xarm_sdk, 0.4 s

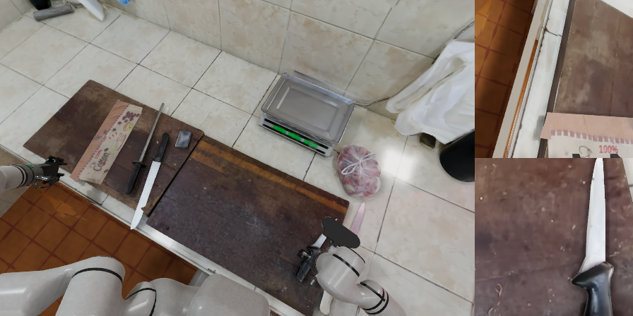R 276 -153 75, 11 -1 -99, -16 -99 -1, 49. L 139 685 168, 33 34 -88, 88 21 42, 32. Camera 130 24 927, 38 20 -90, 47 -88 0
right.set_servo_cartesian([275.7, -152.6, 75.3, -179.4, -6.0, -9.5])
right.set_gripper_position(667)
left.set_servo_cartesian([139.4, 685.3, 168.1, 154.5, -13.7, 109.6])
left.set_gripper_position(439)

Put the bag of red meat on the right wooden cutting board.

right.set_servo_cartesian([327.7, -154.2, 115.4, -179.3, -12.7, -9.2])
right.set_gripper_position(687)
left.set_servo_cartesian([139.5, 685.1, 168.0, 154.5, -13.6, 109.6])
left.set_gripper_position(433)
